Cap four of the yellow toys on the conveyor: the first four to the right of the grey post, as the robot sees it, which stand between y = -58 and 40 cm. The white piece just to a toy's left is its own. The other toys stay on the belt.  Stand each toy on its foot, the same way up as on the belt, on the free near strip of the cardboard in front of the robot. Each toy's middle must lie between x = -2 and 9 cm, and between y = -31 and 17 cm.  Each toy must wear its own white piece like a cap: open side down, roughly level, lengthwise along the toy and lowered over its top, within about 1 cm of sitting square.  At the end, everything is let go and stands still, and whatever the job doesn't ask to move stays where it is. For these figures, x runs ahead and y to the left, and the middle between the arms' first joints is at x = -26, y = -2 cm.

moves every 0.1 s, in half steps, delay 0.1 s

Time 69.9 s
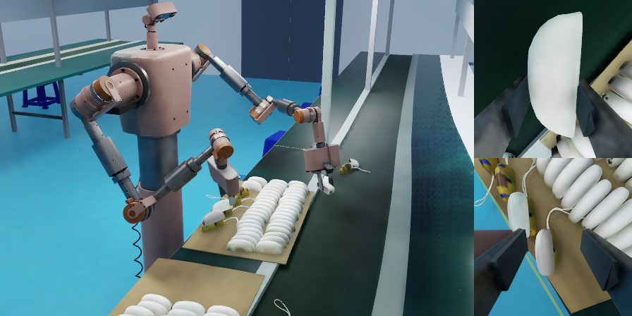C520 R497688662508589544554534423051e430675617 L586700709516596477405508469036e535638797

R578448504529510517500 L439452466497526492490
R573448504528510518500 L441452466497526491490
R560456502528510518500 L455462474497526491490e487518494
R547466502529510517500 L463470479499528492490e486520490
R524482502519506510500 L479486488499514496490
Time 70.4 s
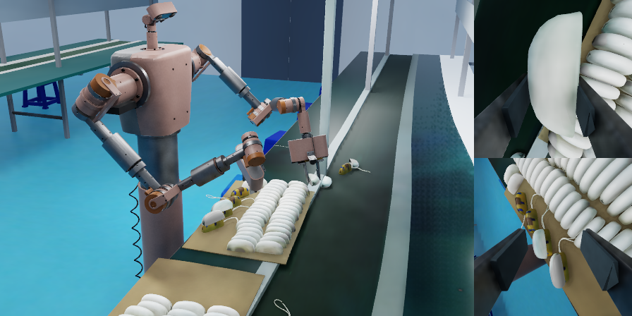C520 R513677662499575566539561431051e445667619 L573689701517594472401515493036e534641797

R507494502 L494496494
hold
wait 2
L495504498500502500490e497504499
L482512485498512494490e489518498
L464522470494524489490e473536497
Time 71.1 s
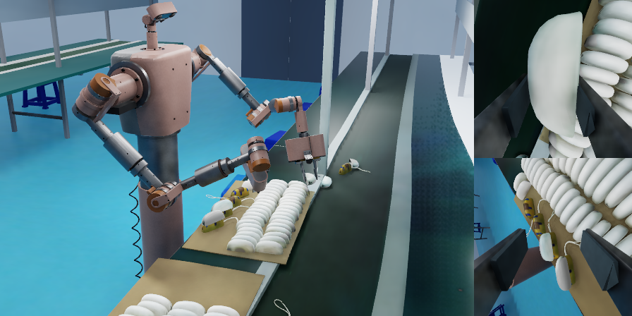C520 R514676662499574568538563432051e447666619 L571689699518594470402518498036e531645796

L444530456491534486490e461554497
L426534448490542483490e447564495
L411530440486548479490e435572496
L401520436482550474490e425576497
L397508437479548471490e415576501
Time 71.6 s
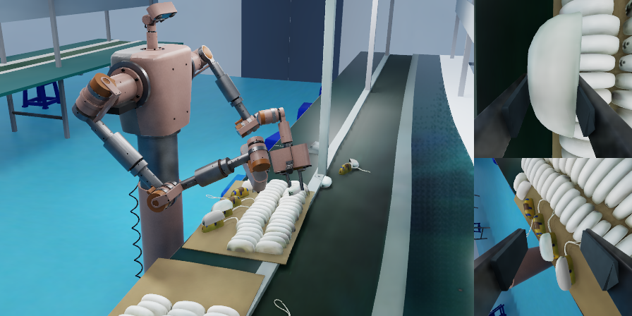C520 R514676662499574568538563432051e447666619 L553696685520586452414539534036e517660796

L394496442479546471490e409572501
L399482449478542469490e407566501
L409470458478536469490e406558506
L419466469479528471490e409550507
L435462479480522473490e418540508
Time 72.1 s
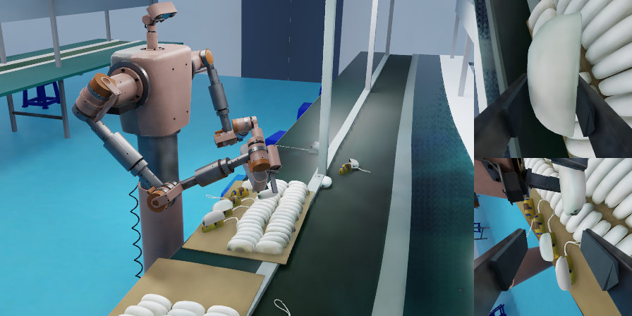C520 R514676662499574568538563432051e447666619 L529690673521568430448568551036e496675796

L450464486484516478490e430530506
L465472491488510483490e448520504
L480482497492506490490e469512503
L492494501e487504500
hold
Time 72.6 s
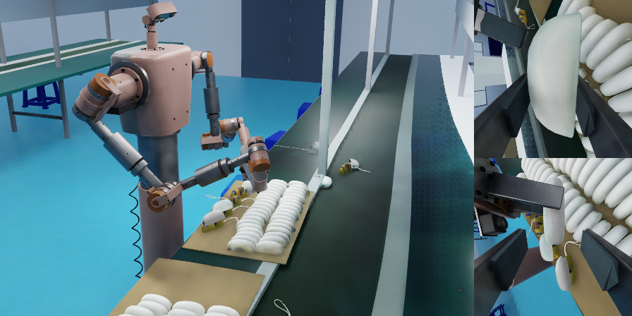C520 R514676662499574568538563432051e447666620 L521685671522558422463579548036e483681798

hold
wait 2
R505518520e495506510
R511552555497498497500e487514528
R510558564497496497500e485516531
R501532533e491508516
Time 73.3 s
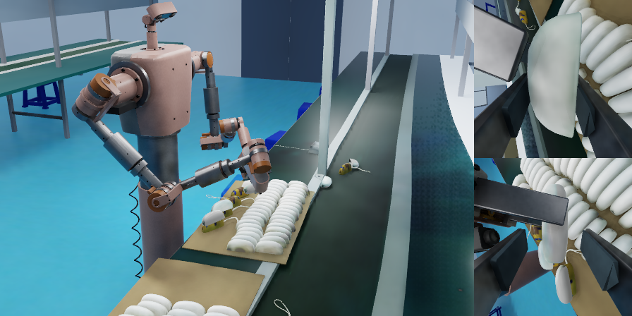C520 R516683671499574567540562433051e446667622 L521685671522558422463579548036e483681798

R499508509
hold
hold
hold
R499500498500500500460
R499500498500500500460
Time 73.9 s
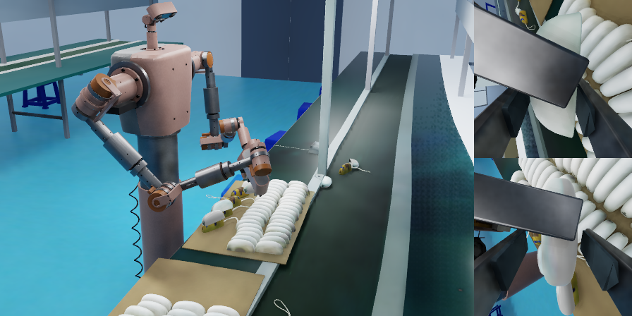C520 R516685672499574567540562432032e445668624 L521684671522558422463579548036e483681798

R500500500500500500468
R500500500500500500474
R500500500500500500474
R500500500500500500475
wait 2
L500500500500500500523
L500500500500500500523
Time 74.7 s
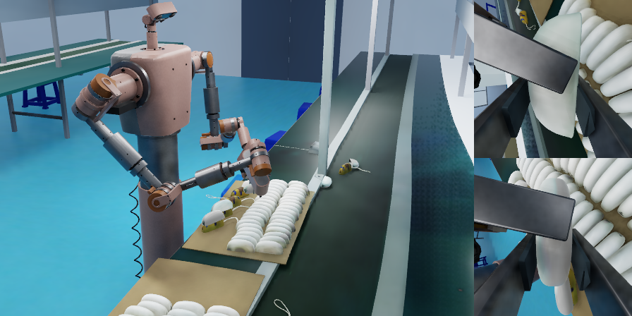C520 R516685672499574567540562432026e445668624 L521684671522558422463579548044e483681798

L496486518500500500514
L489472536
L496454548507498502500
L504442554516494503500
L521430546520492503500
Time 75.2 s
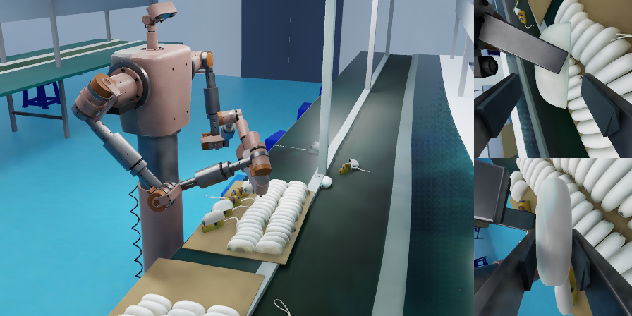C520 R516685672499574567540562432026e445668624 L520676680523563426460575552058e487679796

L531426538523492505500e586448444
L526438527523492505500e588442443
L522454520524492502500
L511476507513496502500
L504490499e516488492
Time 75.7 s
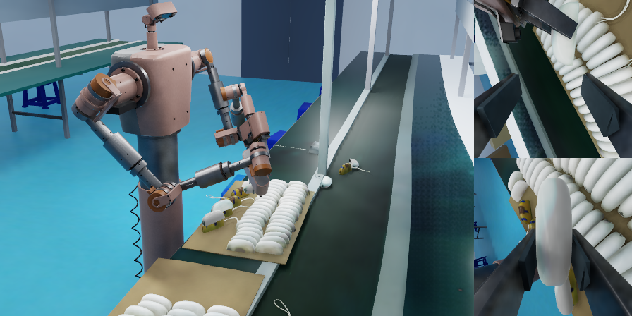C520 R516685672499574567540562432026e445668624 L525663686525577441454563562058e501669785

Le510496505
hold
hold
hold
L507508502502498499500e505498502
L530534513511496500500e515496512
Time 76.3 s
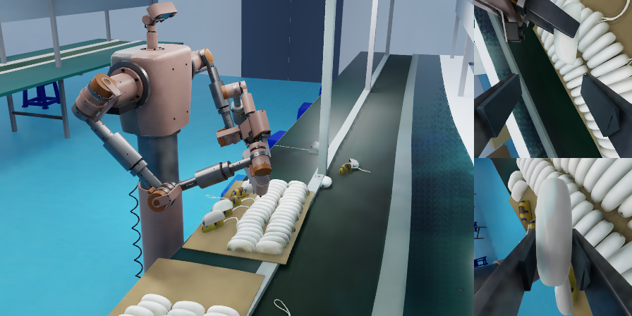C520 R516685672499574567540562432026e445668624 L526664687525577442453562563058e504668785

L559566530522494503500e528490524
L591592548529490504500e541484536
L619608572534484507500e549480548
L641618603536478511500e556474556
L653616632537474514500e559466564
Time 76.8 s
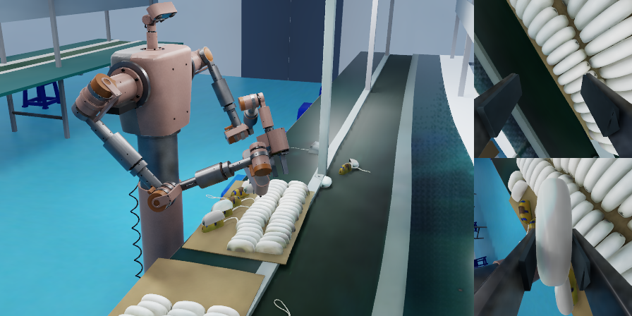C520 R516685672499574567540562432026e445668624 L550688702524591466443541571058e513663794

L658606658536468519500e560460568
L657590678531462521500e558454568
L644572689523460522500e553452570
L628552692516460522500e546452571
L608534682511460519500e541452562
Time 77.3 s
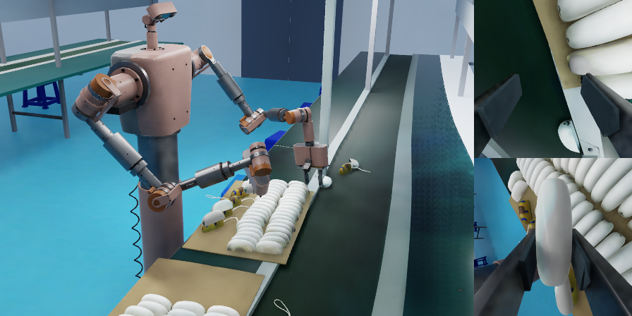C520 R516685672499574567540562432026e445668624 L587711747511599496417511555058e526653811

L586520665508462516500e533454556
L563508635503468514500e525460546
L543502602500474511500e517470536
L524500561499484504500e510482522
L511500524e503494509
